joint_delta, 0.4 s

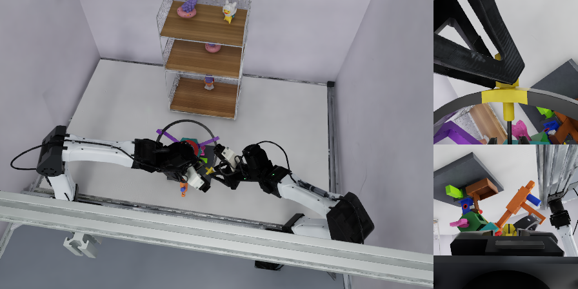R joints 51 61 32 -4 -26 0, 151 -101 168, 15 86 -49, -93 29 24, 30. L joints -77 100 81 -30 -19 69, 166 -47 186, 47 -52 -71, -45 55 -70, 15. Camera -390 -180 1202, 53 7 -84, 15 -99 1

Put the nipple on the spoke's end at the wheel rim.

R499501496499496503501 L500500499501500500499
